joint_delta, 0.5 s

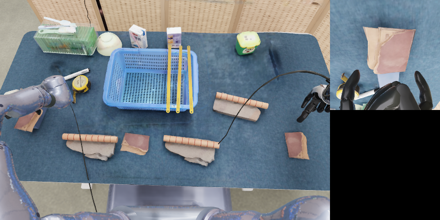R joints 51 -41 16 -95 68 38 -99, 365 -450 122, -6 57 -82, 73 -53 -42, 91, tips -37 79 130, -49 153 135, -46 76 90, -56 72 72, -63 75 50. L joints -57 -85 -25 -56 -48 82 57, 406 525 75, 39 -8 -92, 18 98 -1, 89, tips 30 77 130, 44 152 136, 39 78 83, 46 78 64, 56 80 46. Camera 18 2 826, 46 1 -89, 0 -100 -2

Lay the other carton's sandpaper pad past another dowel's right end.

R500500500500500500500505t500501500i500499500m500500500 L500468503538508487500506t500501499i500500500
